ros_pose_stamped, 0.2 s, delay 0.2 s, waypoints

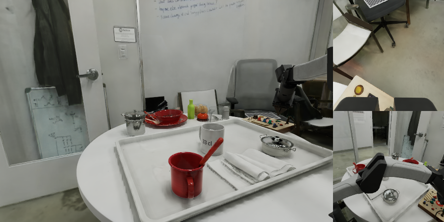R 520 -410 70, 42 -61 -67, -88 -45 -14, 0. Camera 51 482 316, 85 -46 -25, -49 -87 -3
pose: {position: {x: 0.5202, y: -0.4099, z: 0.0698}, orientation: {x: 0.762, y: -0.504, z: 0.377, w: 0.154}}
gripper: {position: 0.0000}

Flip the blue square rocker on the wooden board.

pose: {position: {x: 0.5237, y: -0.4118, z: 0.0698}, orientation: {x: 0.762, y: -0.503, z: 0.376, w: 0.156}}
